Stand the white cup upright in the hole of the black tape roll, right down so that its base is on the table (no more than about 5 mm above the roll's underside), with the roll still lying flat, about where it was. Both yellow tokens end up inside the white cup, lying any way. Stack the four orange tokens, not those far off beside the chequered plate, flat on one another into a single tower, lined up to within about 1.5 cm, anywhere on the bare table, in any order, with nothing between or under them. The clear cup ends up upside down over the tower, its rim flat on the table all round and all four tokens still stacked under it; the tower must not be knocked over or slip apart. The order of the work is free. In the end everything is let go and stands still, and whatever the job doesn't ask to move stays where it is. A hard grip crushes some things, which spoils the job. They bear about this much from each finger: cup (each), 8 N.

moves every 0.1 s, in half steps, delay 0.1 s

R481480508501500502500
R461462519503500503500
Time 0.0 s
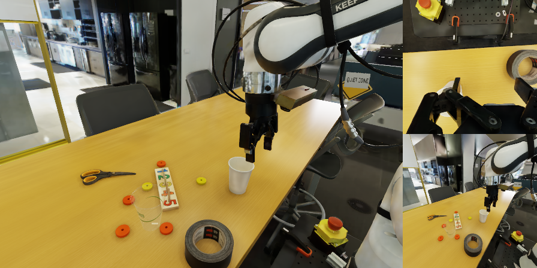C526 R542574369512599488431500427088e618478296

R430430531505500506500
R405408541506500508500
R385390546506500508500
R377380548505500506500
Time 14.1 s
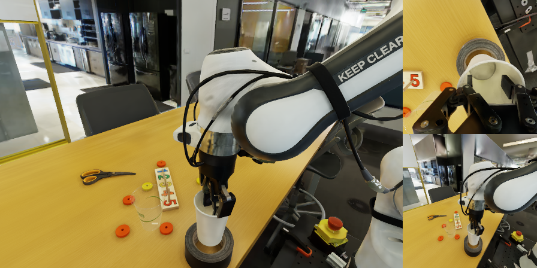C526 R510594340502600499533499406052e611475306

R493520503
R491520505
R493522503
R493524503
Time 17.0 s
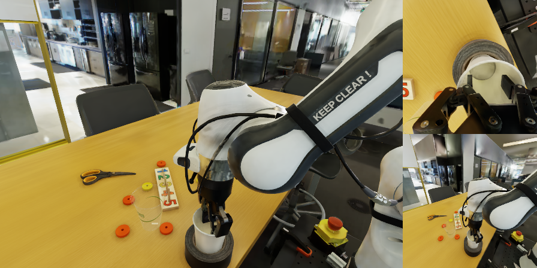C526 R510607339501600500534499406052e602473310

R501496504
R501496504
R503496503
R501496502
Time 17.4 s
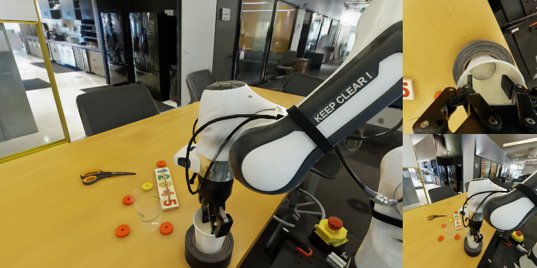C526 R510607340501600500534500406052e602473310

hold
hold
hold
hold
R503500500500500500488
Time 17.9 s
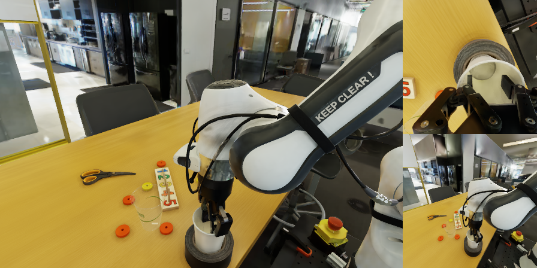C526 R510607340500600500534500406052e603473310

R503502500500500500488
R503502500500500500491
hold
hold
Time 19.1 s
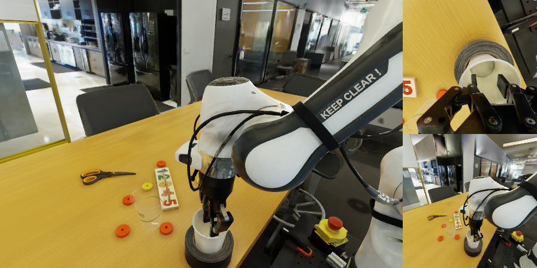C526 R510603340500600501534501406040e607474308

R498384542
R496416585
R497476623
R494526646493498495500
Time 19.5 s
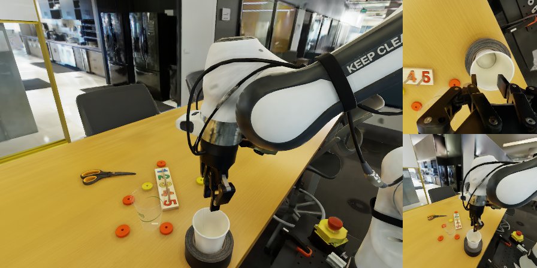C526 R510589346498600503532504405040e614475306

R488558654492496491500
R477576660494496492500
R469584663495494494500
R466586666495494494500
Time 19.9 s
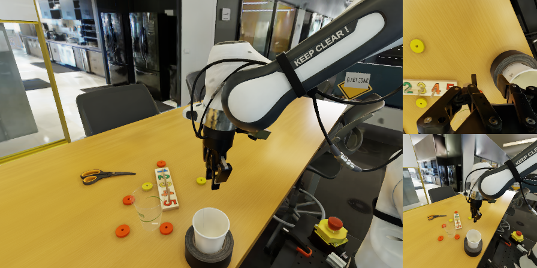C526 R511594370498600502531502405040e602474313

R466586668496494495500
R466584671496494495500
R467582660496494495500
R467580647495496497500
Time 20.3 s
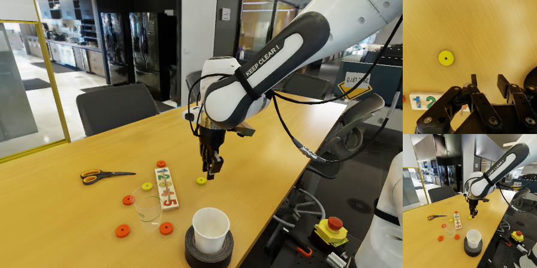C526 R510603390500600502531502405040e588474324

R468574613496496498500
R471570585
R474552551
R478536530
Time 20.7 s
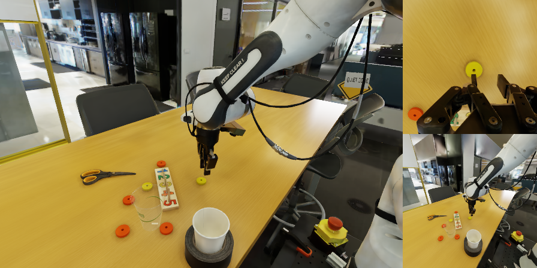C526 R508612406501600501531501405040e576479334

R481520518
R484512513
R486510511
R488512510
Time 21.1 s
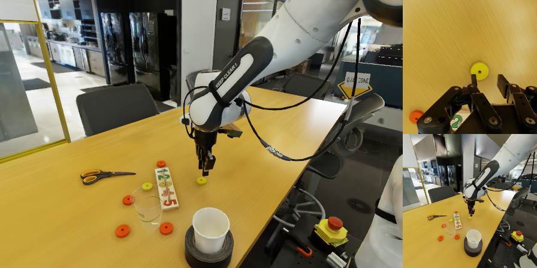C526 R507613408501600501532501405040e573480337

R492512509
R495512507
R497508503
R497504500
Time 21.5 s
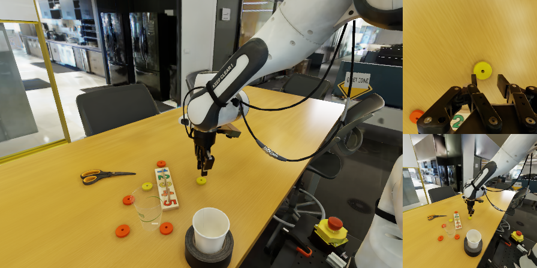C526 R506615409500600500533500406040e571481338

R497498497
R499496496
R500496497
R502496496
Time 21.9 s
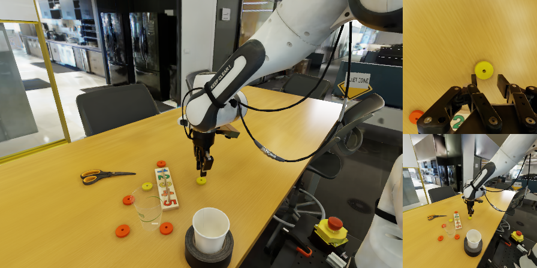C526 R505616409501600500533500406040e571481338

R503496497
R503496497
R503496497
R502496496
R502496496
R502496496
R502496496
R502496496
R502498496
R503500495
R503500495
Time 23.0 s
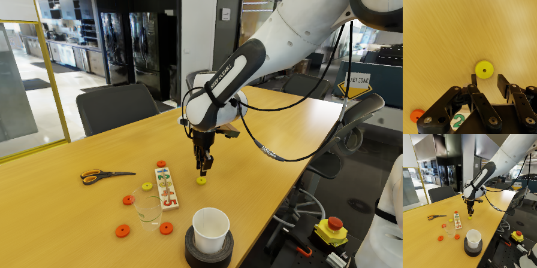C526 R505615409500600500533500406040e571481338

R503500495
R503500497
R503522497500500500518
R502546496500500500518
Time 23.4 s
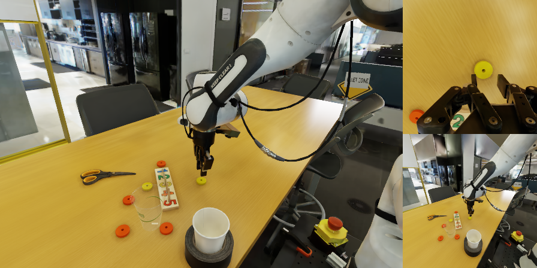C526 R506615409501600500533500406043e571481338

R502556499500500500515
R494564505501500502506
R490558510
R488548514
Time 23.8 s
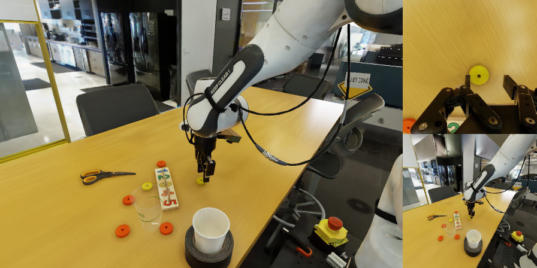C526 R507621407502600498532498405058e569482339

R488534514
R487524516
R487518516504496505500
R487516516504496505500
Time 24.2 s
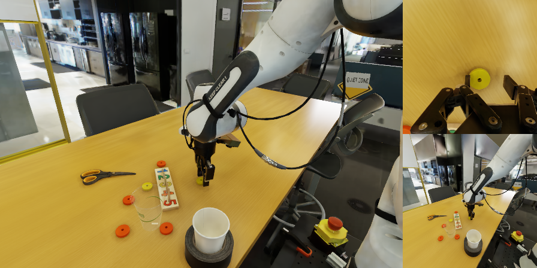C526 R507623407502600498532498405058e568483340

R488516517504496505500
R490516516
R493516513
R496512511
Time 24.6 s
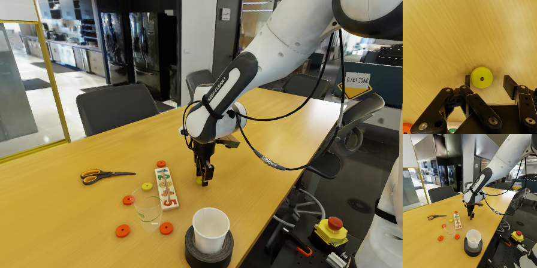C526 R506624408501600499533499406058e567484341

R496506508
R497500505
R495496504
R497496503
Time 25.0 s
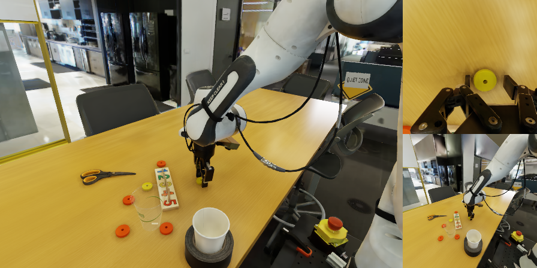C526 R506626409500600500534500406058e566485342

hold
hold
hold
hold
R502500499499500498460
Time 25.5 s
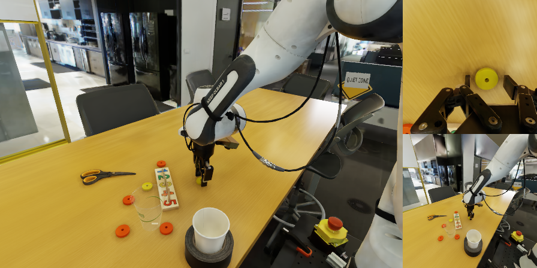C526 R505625409500600500534500406058e566485342

R502500499499500498460
R502500499499500498460
R502500499499500498460
R502500499499500498464
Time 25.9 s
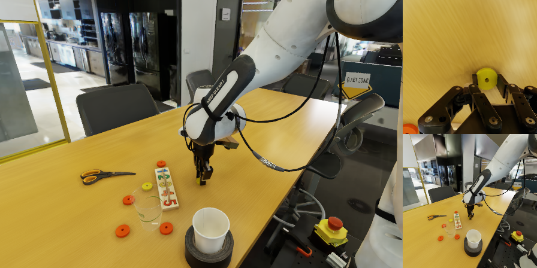C526 R505625409500600500534500406036e566485342

R503500497499500498464
R502500499499500498464
hold
hold
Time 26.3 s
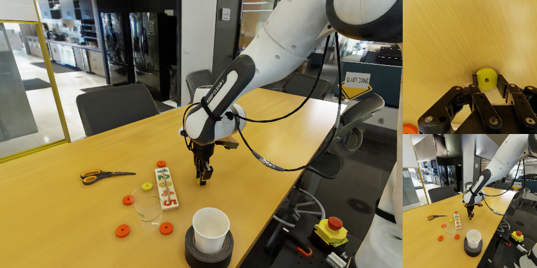C526 R505625409500600500534500406036e566485342

hold
hold
R502470499
R502440496
R503402472
